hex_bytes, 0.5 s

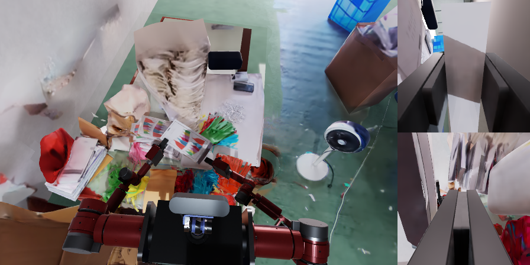R 71 1183 541, -78 20 59, 27 96 3, 0. L -175 1146 642, 56 -15 82, -1 -99 -17, 21. Camera 1354, 1 85 53, 100 -2 0

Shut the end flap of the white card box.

8006E985989B80F802FFF800800800800800800C83
